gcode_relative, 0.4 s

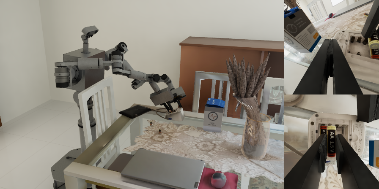R 559 76 72, 43 35 -84, 89 2 46, 13. L 618 133 87, 50 -82 -29, -83 -36 -43, 0. Camera 982 -1680 836, -32 88 -34, 94 34 0

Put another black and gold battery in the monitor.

T1 G91 G1 X0.1 Y3.6 Z-1.4 A0.0 B-0.1 C-0.4 S7.1
T2 G91 G1 X0.1 Y0.6 Z-0.2
